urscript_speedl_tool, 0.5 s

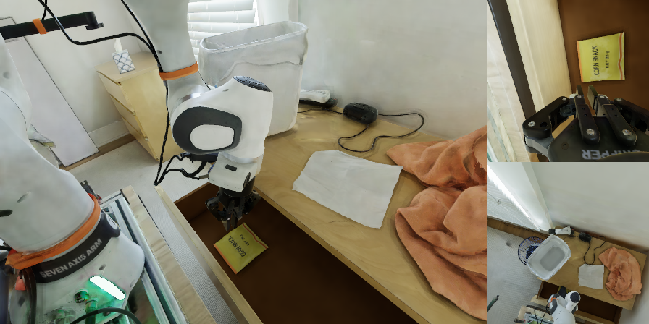R -105 471 368, -29 95 -10, 86 31 42, 16. Camera 423, -9 61 79, 99 15 0

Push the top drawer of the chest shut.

speedl(in_tool([-0.096, -0.030, -0.044, 0.12, 0.34, 0.83]), a=5)
rq_move(255)
